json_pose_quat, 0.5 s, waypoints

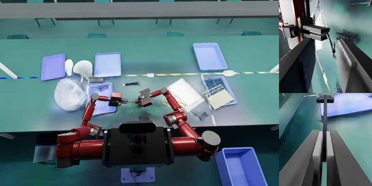R 454 -1 131, -12 86 -49, 99 6 -13, 4. L 451 92 153, 1 -94 -34, -14 33 -93, 23. Camera -139 6 1376, 48 -3 -88, -4 -100 1
{"right": {"position": [0.454, -0.001, 0.131], "rotation": [0.404, -0.614, -0.607, -0.302], "gripper": 0.004}, "left": {"position": [0.451, 0.092, 0.153], "rotation": [0.037, 0.061, -0.815, 0.575], "gripper": 0.023}}

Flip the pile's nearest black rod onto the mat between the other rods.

{"right": {"position": [0.464, -0.011, 0.124], "rotation": [0.379, -0.626, -0.611, -0.303], "gripper": 0.001}, "left": {"position": [0.433, 0.105, 0.137], "rotation": [0.042, 0.064, -0.904, 0.421], "gripper": 0.035}}
